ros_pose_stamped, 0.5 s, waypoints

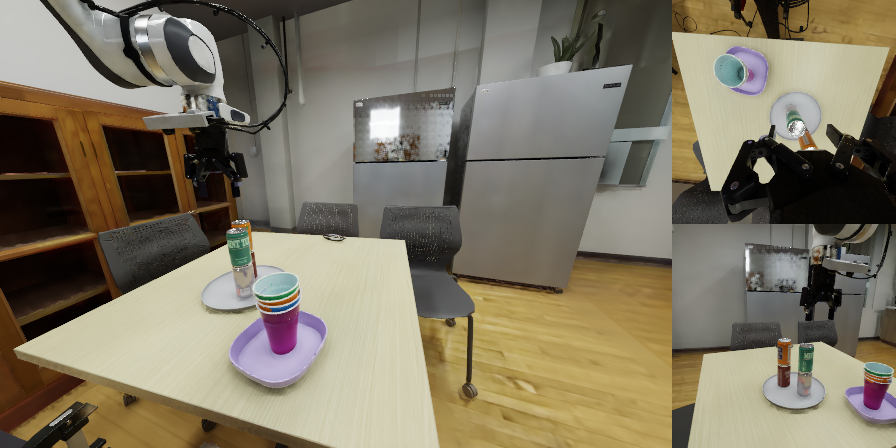R 551 110 318, -1 0 -100, -5 100 1, 87. Camera 101 -292 388, 94 22 -27, 22 -97 -3
pose: {position: {x: 0.5508, y: 0.1097, z: 0.3178}, orientation: {x: 0.025, y: -1.000, z: -0.003, w: 0.003}}
gripper: {position: 0.0868}

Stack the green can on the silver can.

pose: {position: {x: 0.5524, y: 0.1106, z: 0.3151}, orientation: {x: 0.021, y: -1.000, z: 0.000, w: 0.004}}
